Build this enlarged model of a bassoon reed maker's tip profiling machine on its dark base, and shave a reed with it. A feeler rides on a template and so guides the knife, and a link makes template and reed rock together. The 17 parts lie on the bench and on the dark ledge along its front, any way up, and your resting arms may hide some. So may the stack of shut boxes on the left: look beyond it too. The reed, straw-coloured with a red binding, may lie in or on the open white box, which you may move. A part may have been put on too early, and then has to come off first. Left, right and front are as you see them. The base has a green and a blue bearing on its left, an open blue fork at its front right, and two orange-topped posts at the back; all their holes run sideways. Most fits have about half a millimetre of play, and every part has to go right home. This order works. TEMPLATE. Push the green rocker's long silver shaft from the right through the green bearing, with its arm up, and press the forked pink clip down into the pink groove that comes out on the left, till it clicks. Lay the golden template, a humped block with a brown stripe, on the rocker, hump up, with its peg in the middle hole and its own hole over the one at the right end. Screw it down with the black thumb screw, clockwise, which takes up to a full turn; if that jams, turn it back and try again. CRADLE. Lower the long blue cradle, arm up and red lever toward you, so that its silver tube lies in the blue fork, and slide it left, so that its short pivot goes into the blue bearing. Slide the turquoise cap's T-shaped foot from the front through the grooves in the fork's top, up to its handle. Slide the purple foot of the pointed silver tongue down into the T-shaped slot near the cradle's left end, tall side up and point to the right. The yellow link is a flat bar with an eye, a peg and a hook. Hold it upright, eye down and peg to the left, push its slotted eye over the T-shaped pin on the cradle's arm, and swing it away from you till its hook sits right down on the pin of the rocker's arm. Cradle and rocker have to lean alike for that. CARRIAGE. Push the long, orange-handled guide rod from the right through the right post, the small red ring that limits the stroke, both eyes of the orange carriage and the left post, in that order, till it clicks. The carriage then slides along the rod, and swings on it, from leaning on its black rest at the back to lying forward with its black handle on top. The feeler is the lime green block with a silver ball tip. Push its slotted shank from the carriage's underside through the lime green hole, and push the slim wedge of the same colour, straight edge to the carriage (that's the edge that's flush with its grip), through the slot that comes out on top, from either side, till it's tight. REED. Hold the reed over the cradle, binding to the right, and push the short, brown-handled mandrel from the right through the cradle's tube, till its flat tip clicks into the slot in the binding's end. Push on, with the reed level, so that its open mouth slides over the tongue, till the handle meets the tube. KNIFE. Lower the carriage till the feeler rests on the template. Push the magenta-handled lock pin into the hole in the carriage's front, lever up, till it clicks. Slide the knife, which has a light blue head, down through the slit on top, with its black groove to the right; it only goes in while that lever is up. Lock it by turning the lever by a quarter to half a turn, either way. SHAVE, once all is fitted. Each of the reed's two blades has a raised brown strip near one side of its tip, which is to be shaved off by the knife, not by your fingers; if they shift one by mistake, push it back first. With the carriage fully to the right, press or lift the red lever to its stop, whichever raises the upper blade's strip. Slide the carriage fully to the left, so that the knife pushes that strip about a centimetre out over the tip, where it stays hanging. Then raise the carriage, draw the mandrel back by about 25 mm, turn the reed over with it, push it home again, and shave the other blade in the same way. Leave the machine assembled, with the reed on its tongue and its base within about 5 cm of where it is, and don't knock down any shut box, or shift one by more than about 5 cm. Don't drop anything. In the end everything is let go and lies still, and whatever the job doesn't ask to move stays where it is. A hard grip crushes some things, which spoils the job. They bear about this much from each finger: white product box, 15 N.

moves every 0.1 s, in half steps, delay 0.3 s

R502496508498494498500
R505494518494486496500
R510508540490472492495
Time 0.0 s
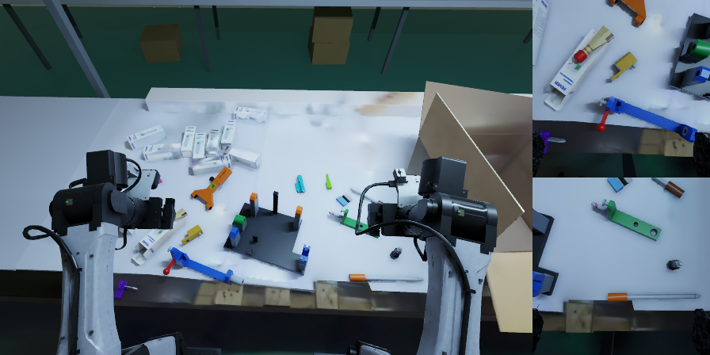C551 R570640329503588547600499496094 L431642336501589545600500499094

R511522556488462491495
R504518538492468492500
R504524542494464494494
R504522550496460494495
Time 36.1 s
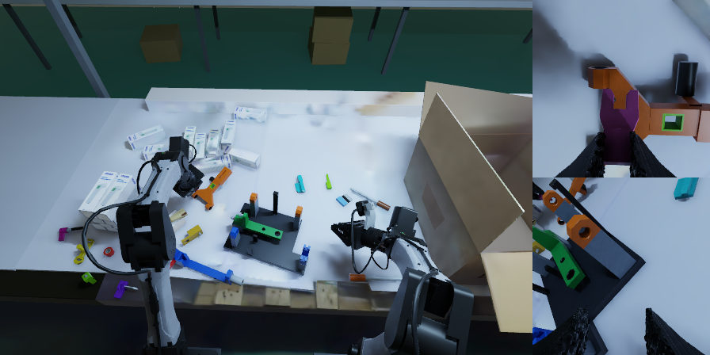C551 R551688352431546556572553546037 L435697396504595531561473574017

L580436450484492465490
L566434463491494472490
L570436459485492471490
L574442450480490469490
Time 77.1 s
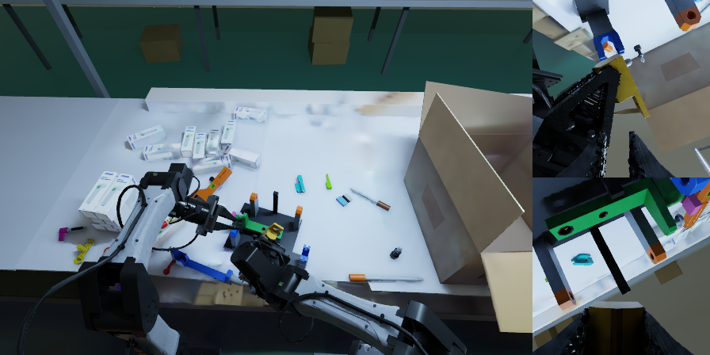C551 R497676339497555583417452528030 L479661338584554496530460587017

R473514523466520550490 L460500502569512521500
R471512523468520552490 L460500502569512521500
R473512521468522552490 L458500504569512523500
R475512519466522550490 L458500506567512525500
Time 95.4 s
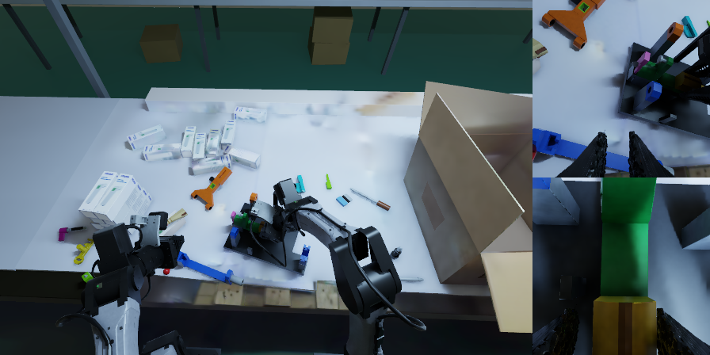C551 R496705358451585518532498595050 L442663331532562572594468486017

R514440503508500504500
R504456504506500504500
R500462506506500504500
R500460508508500504500
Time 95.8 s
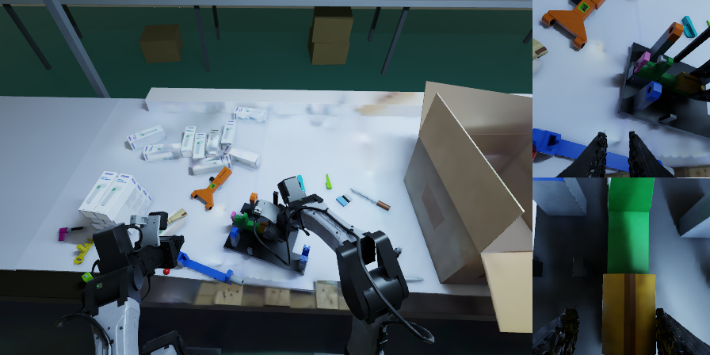C551 R499701356452586518532498595050 L442663331532562572594468486017

R498460510508500504500
R498462510508500504500
R498468510506500504500
R500484504
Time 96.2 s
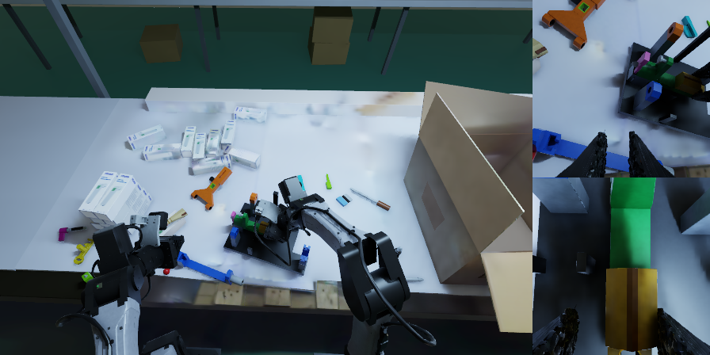C551 R499700356452586518532499595050 L442663331532562572594468486017

hold
R500504498
R498504498
R498504498
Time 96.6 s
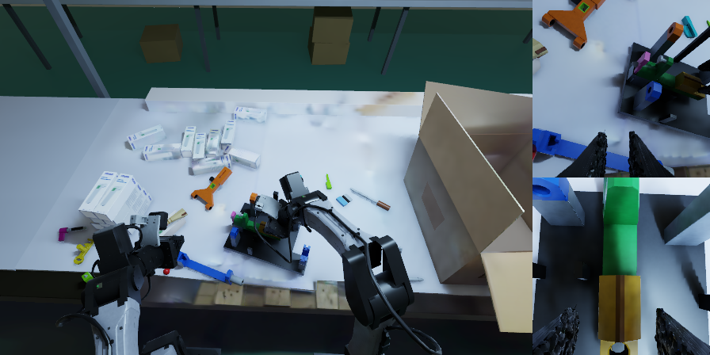C551 R499695358451584521533496594050 L442663331532562572594468486017

R498504498
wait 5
R506482498
R514462495
R524444497500502500500
R528426499502504500500
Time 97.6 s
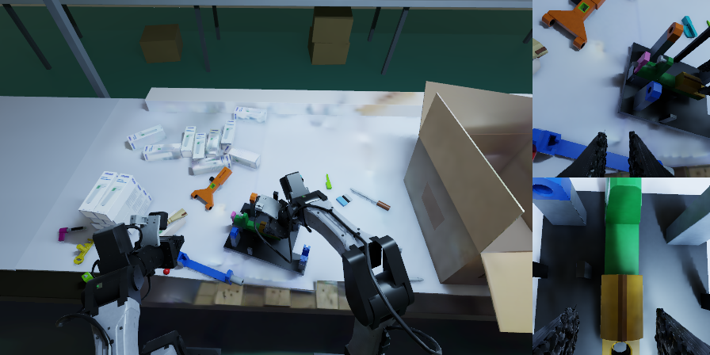C551 R499695357450584520532496595050 L442663331532562572594468486017

R536426502500512500500
R540436504496516498500
R544456506492522496500
R546468508490526494500
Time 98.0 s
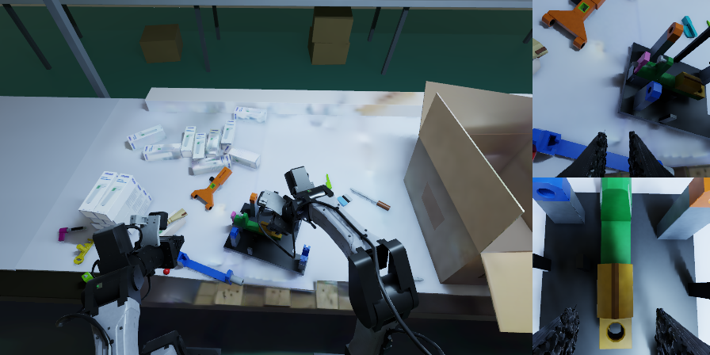C551 R503688358451584521534496594050 L442663331532562572594468486017

R548478508490528494500
R551482510492530492500
R557486511492532492500
R559486511494532492500
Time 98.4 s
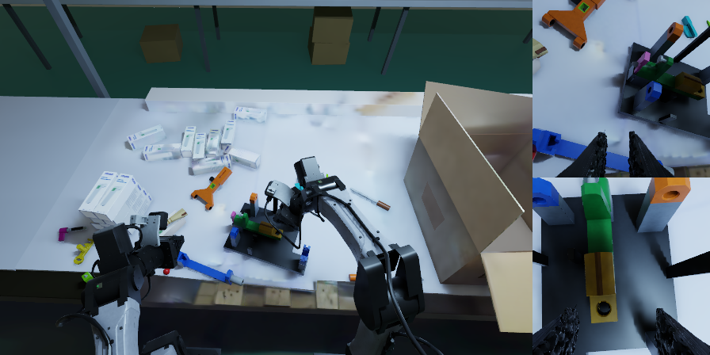C551 R508681360452585523542498591050 L442663331532562572594468486017

R561486513496532492500
R561486513496532492500
R563486511496534490500
R567486511496536490500
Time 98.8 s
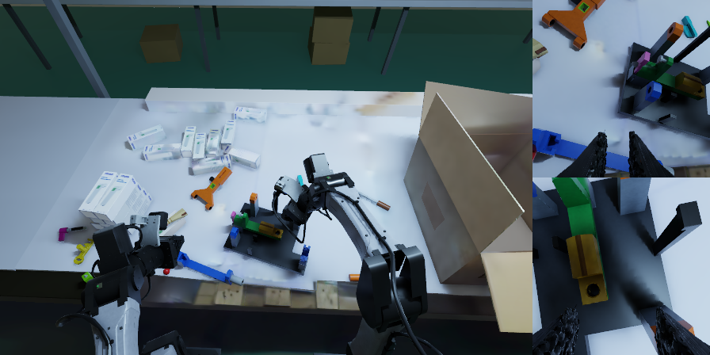C551 R515681361456586525552502585050 L442663331532562572594468486017

R572488508496538490500
R578488508496540490500
R590490506494546490500
R598494501492550490500
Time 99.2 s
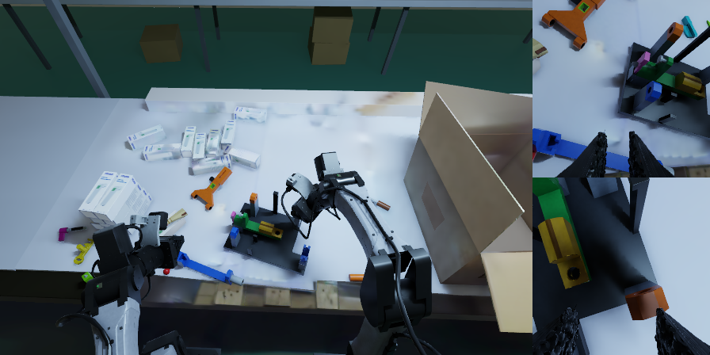C551 R524681363461588527564504577050 L442663331532562572594468486017

R580496498494542490500
R582498492492542490500
R586504488490544490500
R575506484490540490500
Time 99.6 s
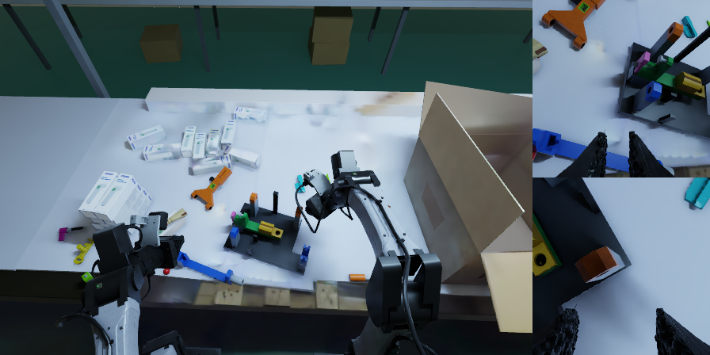C551 R536680364468589532578505563050 L442663331532562572594468486017

R585508480490544490500
R587512476488546491500
R575514474488540493500
R583518470488544491500
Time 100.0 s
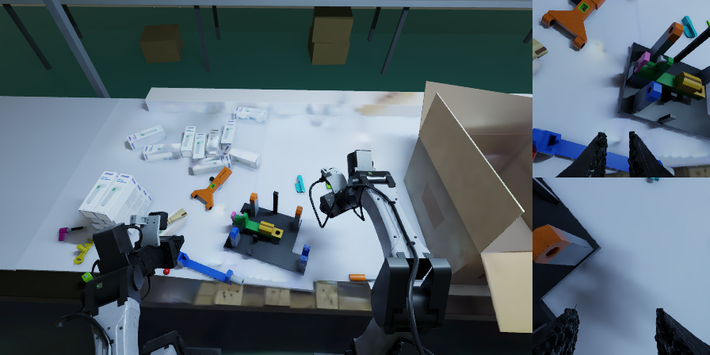C551 R547679364475590535588506548050 L442663331532562572594468486017

R586520464486546491500
R574516464488542493500
R580516462488544493500
R582518458488546493500
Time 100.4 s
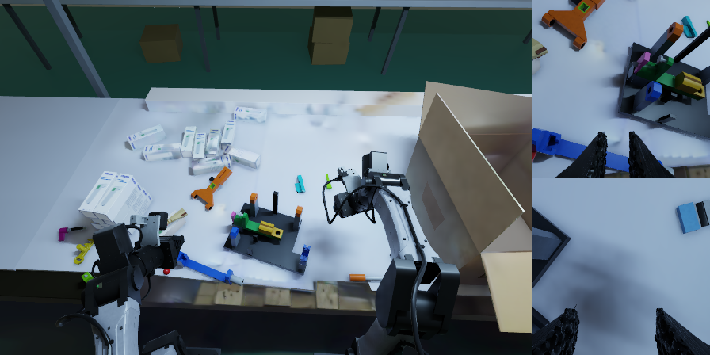C551 R558679362482592536595506530050 L442663331532562572594468486017

R570518461488540493500
R576520456488544491500
R578522452488546491500
R568520455488542491500
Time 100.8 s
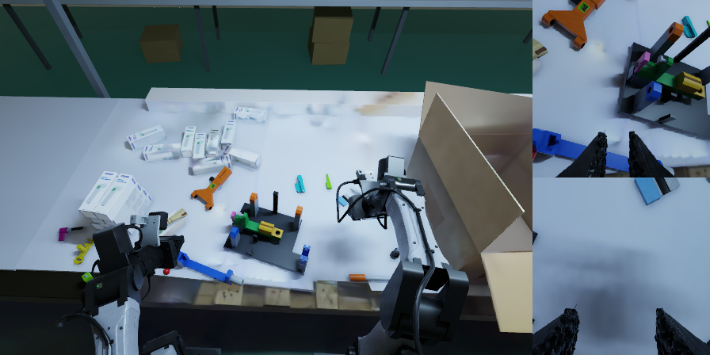C551 R569680359489593535599507511050 L442663331532562572594468486017

R574522452488544491500
R576524450488548491500
R566524453490542492500
R570528449490544490500
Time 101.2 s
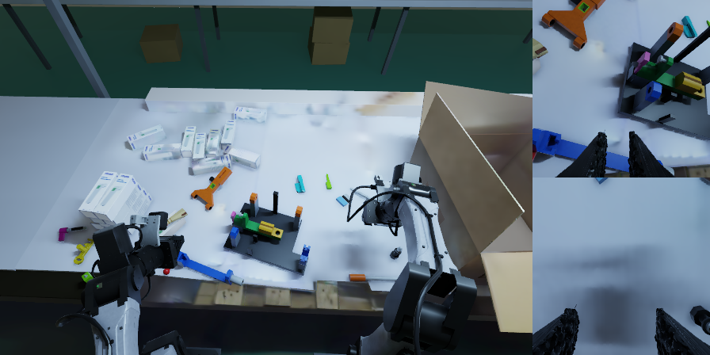C551 R579682354496594533599507492050 L442663331532562572594468486017

R569534447492544490500
R562532453493540488500
R560540457495540488500
R554544463495536488500
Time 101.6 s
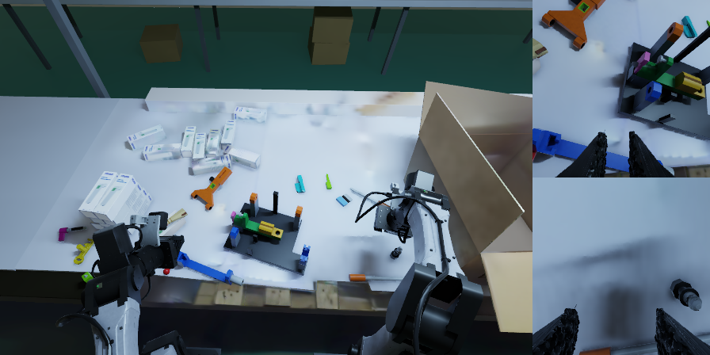C551 R587686347502596528596506474050 L442663331532562572594468486017

R550546466497534488500
R549542470497530486500
R539530478497524486500
R533524486499518486500
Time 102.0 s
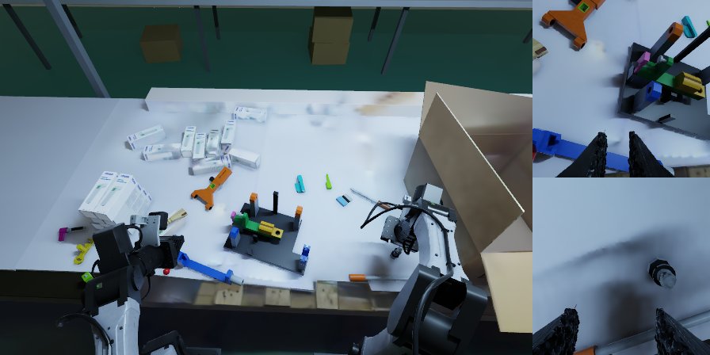C551 R594692340506597524591505458050 L442663331532562572594468486017

R532522490499514488500
R528526491497512488500
R526528491498512490500
R522530491496512490500
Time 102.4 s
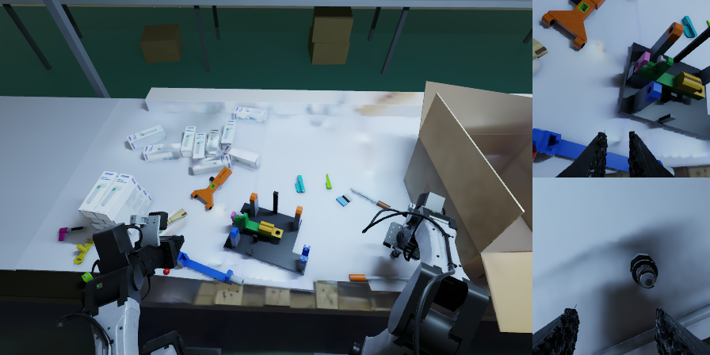C551 R597697338509597523587504451050 L442663331532562572594468486017

R521534489494512490500
R521536487494510492500
R521536487492510492500
R519534485492510492500
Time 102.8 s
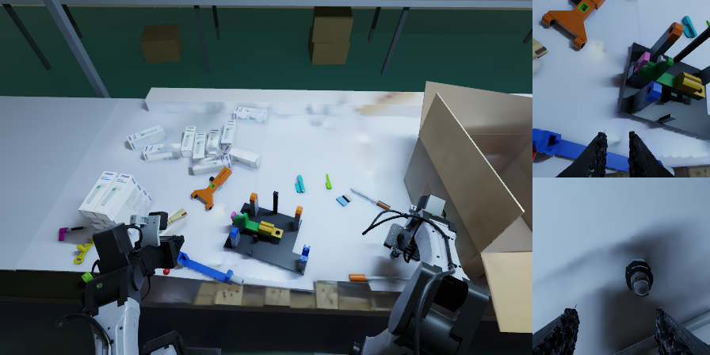C551 R598698338510596525586504449050 L442663331532562572594468486017

R517530487492508492500
R515530485490508492500
R515528485490508494500
R513528485490508494500
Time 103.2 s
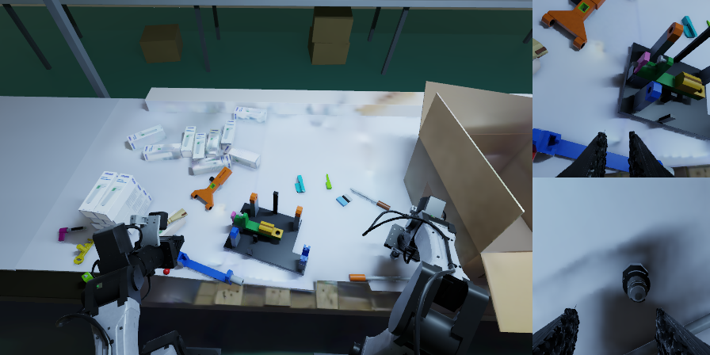C551 R599699338511596526586504449050 L442663331532562572594468486017

R511524485492508494500
R510516490494506496500
R508506496
R504500500
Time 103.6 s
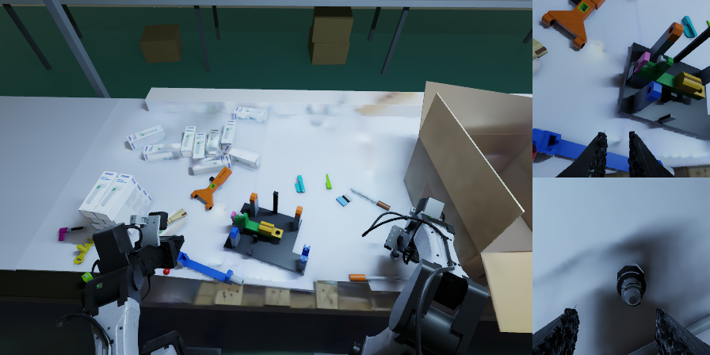C551 R600702337513596524585502447050 L442663331532562572594468486017

hold
hold
hold
R502514504500500502500
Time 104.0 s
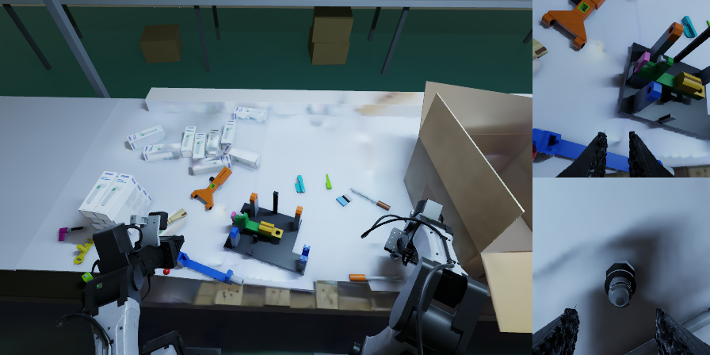C551 R601703336515597521584499445050 L442663331532562572594468486017

R506532506498500504500
R508544508496500504494
R506546508496498504494
R502536508
R500528508
R500524508
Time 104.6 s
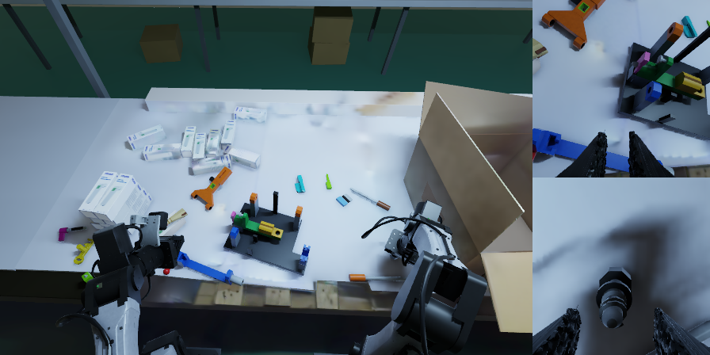C551 R602708337514597519583499444046 L442663331532562572594468486017

R498524506
R498524506
R498524504
R498524504
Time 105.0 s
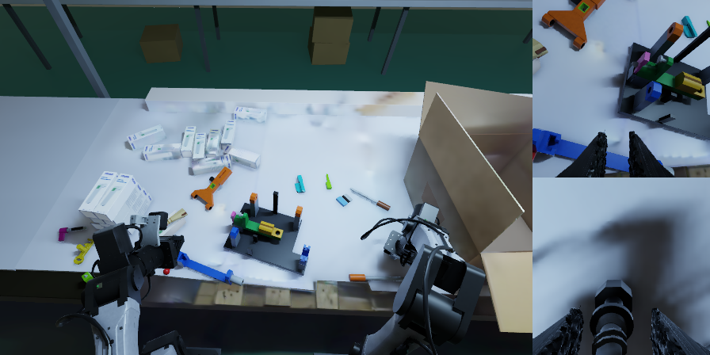C551 R603712338514597519583499444044 L442663331532562572594468486017

R496518502
R494512500
R494508500
R494508498
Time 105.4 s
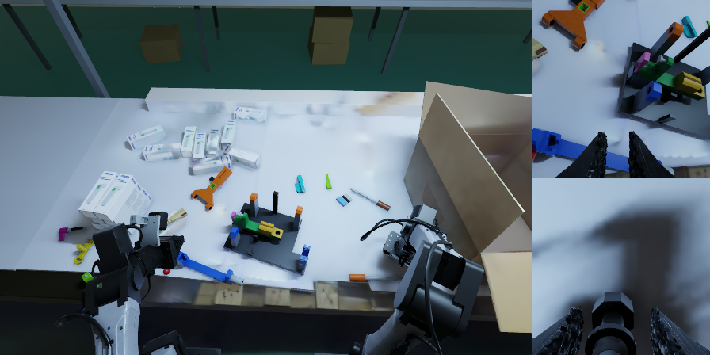C551 R604715338514597519583499444044 L442663331532562572594468486017

R494508498
R492508496
R494506498
R494504498
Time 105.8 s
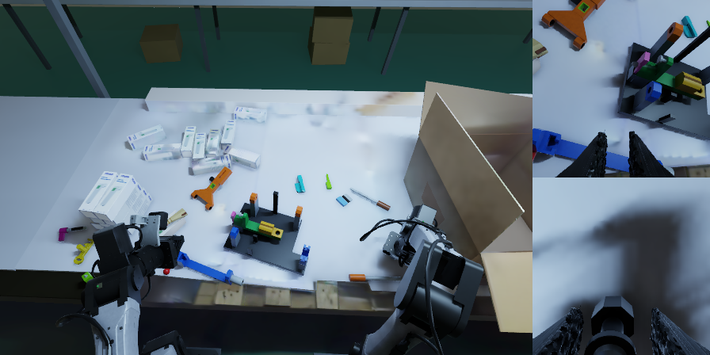C551 R604715339515597520583499444044 L442663331532562572594468486017

R496502500
hold
hold
R496500500500500504460
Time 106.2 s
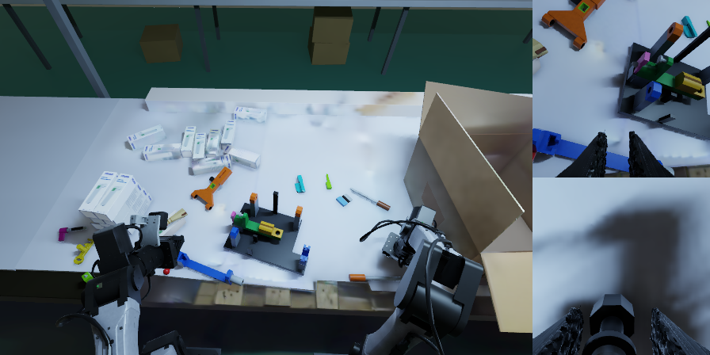C551 R603716338514597519583498444044 L442663331532562572594468486017

R498500500500500504460
R498500500500500502478
R498498500500500502478
R498498500500500500478
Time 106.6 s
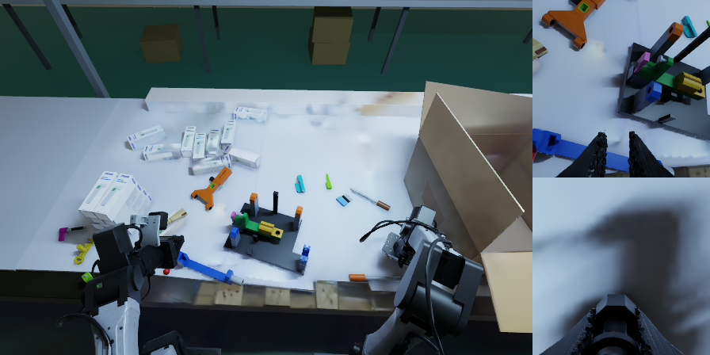C551 R603716338514597519583499445023 L442663331532562572594468486017

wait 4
R498482500 L494478490
R498466500 L485454479500504500500
R496438504502500502490 L492440494508516508500
R494408508504502504490 L505448514515530511500
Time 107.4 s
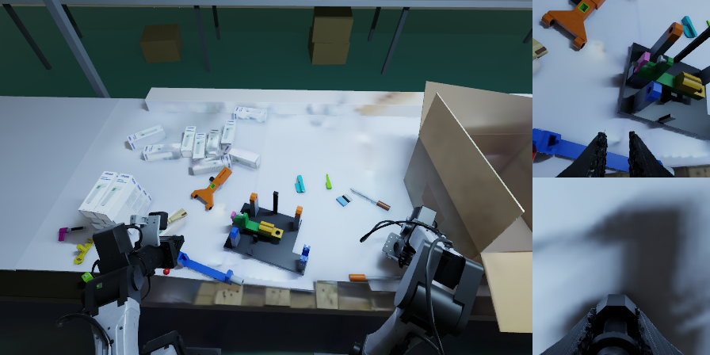C551 R603716338513597519583499445023 L442663331532562572594468486017

R471408529513508513490 L524472531519540513500
R446418541521514525490 L526484543521542515500
R426442544522522537490 L531480551527544519500
R408456545518524545490 L529468559535544520500
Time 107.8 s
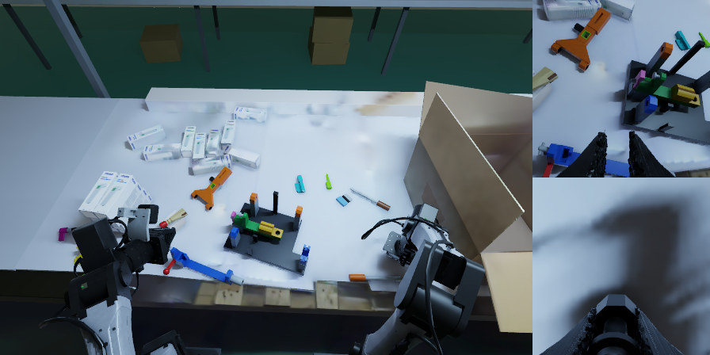C551 R602712338510598517583501445023 L440652331533557575594474478017

R404452549518526547490 L531460563541544522506
R406450553518526549490 L531462565543542522506
R406450549517526551490 L537468562543542522505
R404448547513526553490 L539470560545542520500
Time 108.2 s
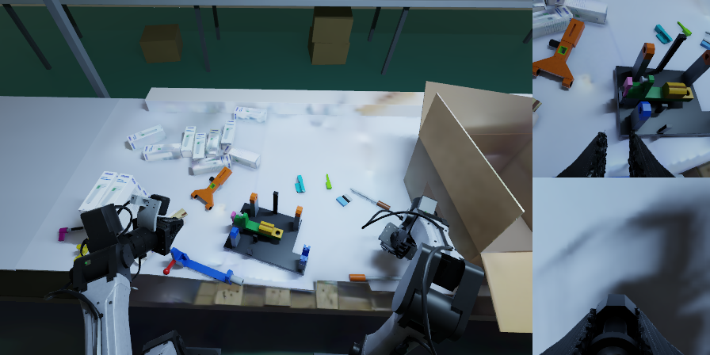C551 R593707343496597524577518439023 L444652338545554571589482458018

R404446543509526554490 L541470560545542520500
R402444541507524554490 L543472560545540520500
R404446535503522556490 L547472556547540518505
R403444531499522558490 L549474552547540518505
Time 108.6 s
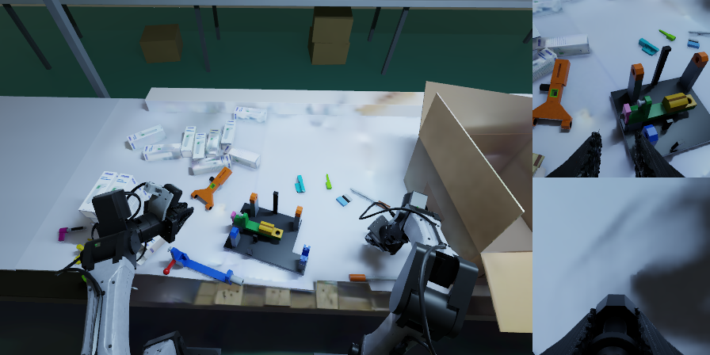C551 R579704348477592530562538432023 L449649347555546570579499439023

R405442529495520558490 L548476550549538518505
R405440527493518558490 L550478550549538516500
R405440523489516559490 L552482546549538516500
R407442517485516559490 L552484542549538516500
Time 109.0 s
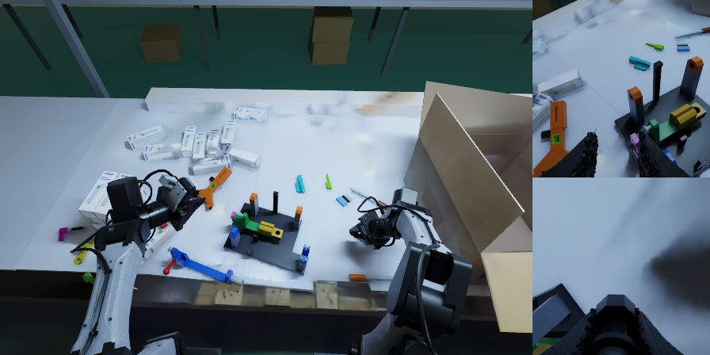C551 R566700352458584534544551426023 L456648354565538566565517426028

R410442512481514559490 L554486537549538514500
R412440510479512559490 L556490535549536514500
R414436508477510559490 L556494531551536512506
R416432506477508559490 L555496527551536512506
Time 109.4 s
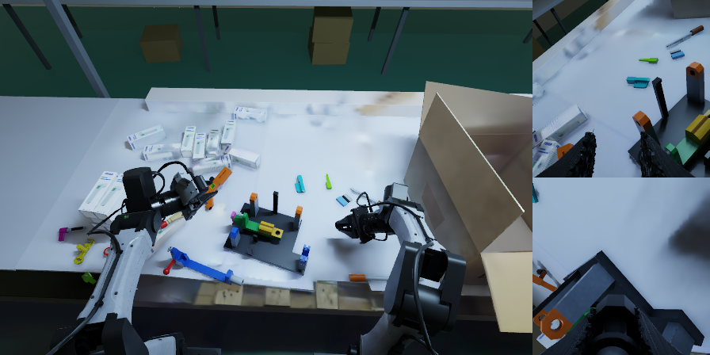C551 R553694355441573534524556421023 L464647360575530559548537421030

R418430502473506559490 L555500523551536510505
R422428500471506557490 L555502521551534510500
R426428498469504558490 L555506517550534508500
R428426494467502558490 L555508515552534507500
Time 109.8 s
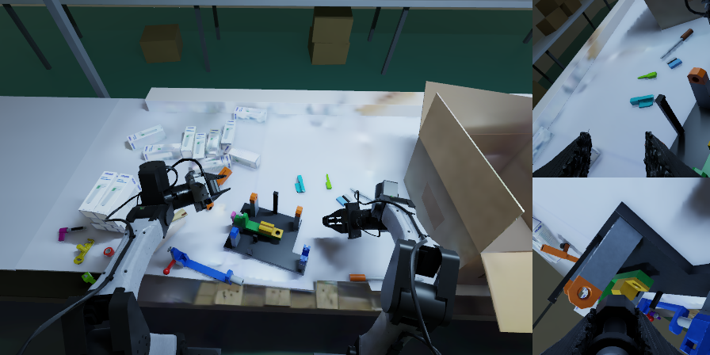C551 R541687355426560531506552415023 L473648364583523551532556423036

R432426493467498556490 L555512511552532507505
R435426491467496554490 L554514507552532505505
R446432493468496548490 L552518501552532505505
R455438490472496541490 L550522500550532504500
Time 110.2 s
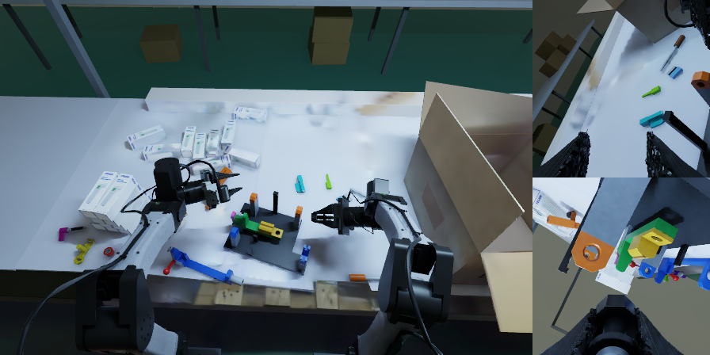C551 R531680355414544525493540409023 L481650366590516540517573434038

R470450493479498529490 L548528498550530504500
R480462497485498521490 L548530494550530502500
R486468499491498514490 L548532490550530500500
R488472499495498512490 L547536486550530500500
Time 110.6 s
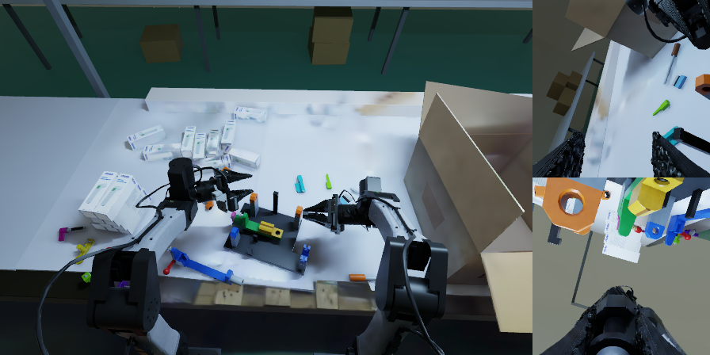C551 R525674354407531520488526404023 L489653366596510528505587451044

R488474499496498510490 L545542482550530500500
R488476499496498510490 L545546478550530498500
R490478500498498508490 L543550474550528498500
R494482500500498506490 L543552472548528496500
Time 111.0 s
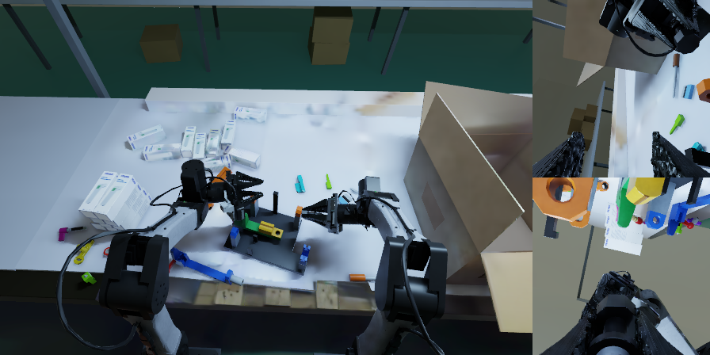C551 R524672354406528519487522403023 L496657364599505514499596473044

R498488500 L529542479534520496500
L525542479528516497500
L521542481524514497500
L523546481520514497500
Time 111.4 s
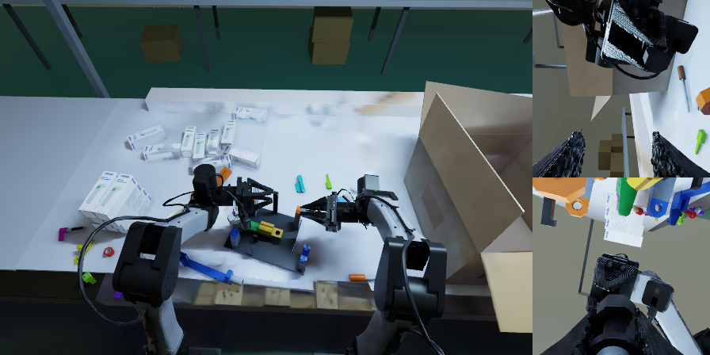C551 R523670354405524518487521403023 L503662361600501500499600498044

L519550483512512499500
L517544487506508500500
L517538489502504502500
L520538491500502502500
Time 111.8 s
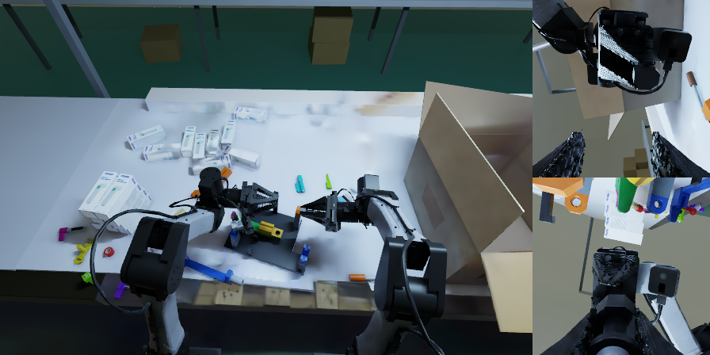C551 R523669354405524518487520403023 L506664358600499492502599514044

L520542493496502502500
L520544493494502502500
L516544497492500502500
L512540499492498502500
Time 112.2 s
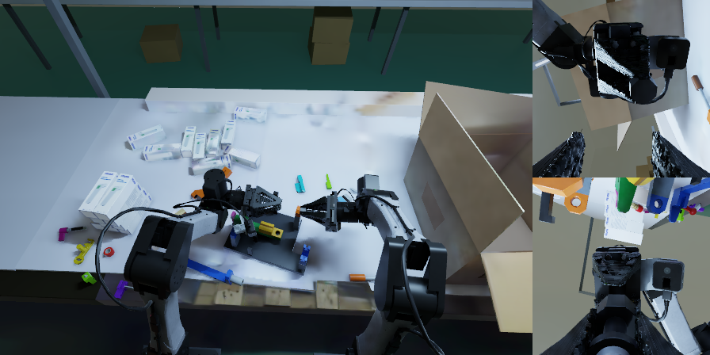C551 R523669354405524518487520403023 L509665356599499488504598521044

L508536502490498502500
L506536504490496502500
L504538504488496503500
L504538504486496505500
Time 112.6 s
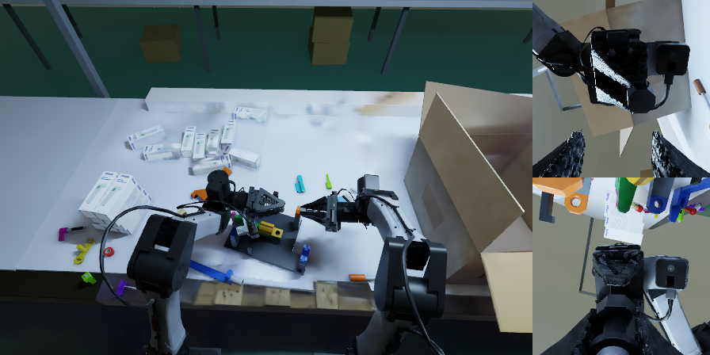C551 R523669354405524518487520403023 L510665355599499486505597524044

L504534502486498505500
L502522500488498503500
L502516502492498502500
L500510502494498502500
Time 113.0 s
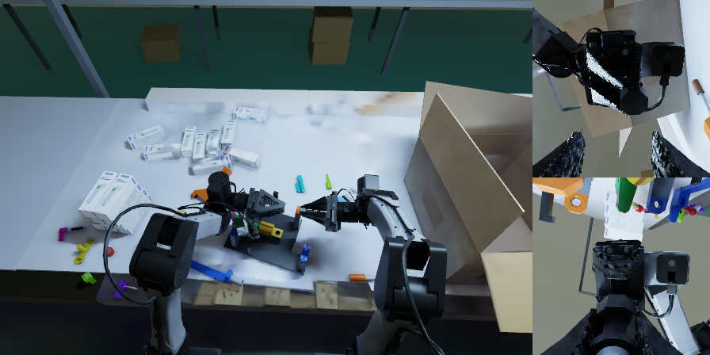C551 R523669354405524518487520403023 L511668355599499486505597523044

L500502504
hold
L500496502
L500496502
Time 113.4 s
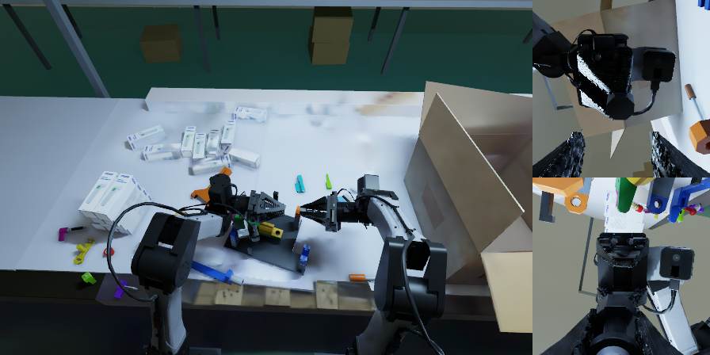C551 R523669354405524518487521403023 L511670355599499486503598519044

L500494500
L500494500
L500494500
L500494500
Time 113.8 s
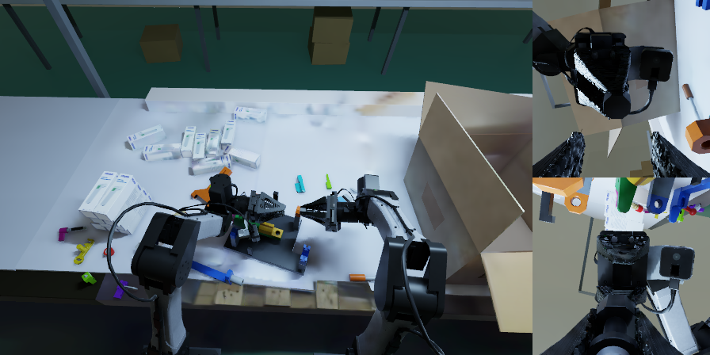C551 R523669354405524518487521403023 L511671355599500486503598518044

L500492500
L500494500
L518494499
L536494498502500496500
L548494496
L546496500
L536498508
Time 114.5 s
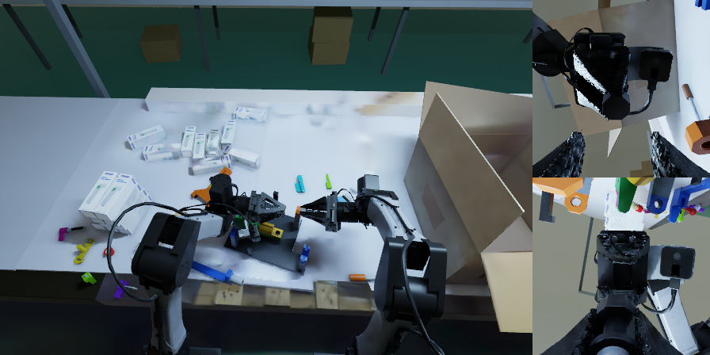C551 R523669354405524518487521403023 L512671355599500486503598518044

L529498513
L525498513
L522500509
L520502509
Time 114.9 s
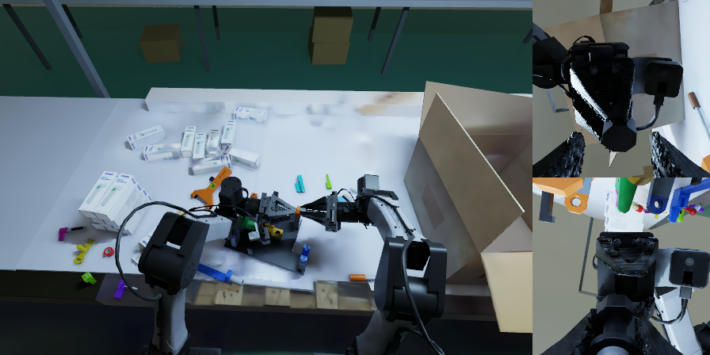C551 R523669354405524518487521403023 L519671352599499485504598518044

L520502509
L520502509
L516502509
L510502510
